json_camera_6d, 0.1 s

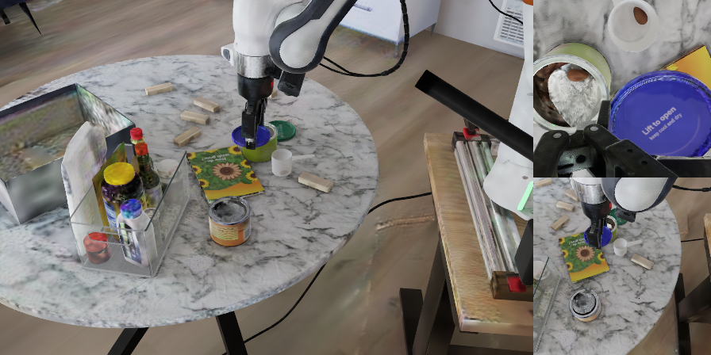R -25 -89 1264, -1 79 62, -19 60 -77, 82. Camera 814, -1 -79 -62
{"arm": {"position": [-0.025, -0.089, 1.264], "rotation": [0.981, 0.127, -0.147, -0.194, 0.604, -0.773], "gripper": 0.082}}

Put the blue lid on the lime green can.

{"arm": {"position": [-0.014, -0.118, 1.292], "rotation": [0.986, 0.105, -0.129, -0.166, 0.610, -0.775], "gripper": 0.043}}
